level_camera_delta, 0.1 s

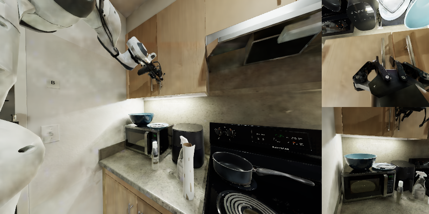R -6 -238 791, 54 58 61, -74 0 67, 45. Camera 483, 0 0 100, 100 2 0

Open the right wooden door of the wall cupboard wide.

R502498501500501499460
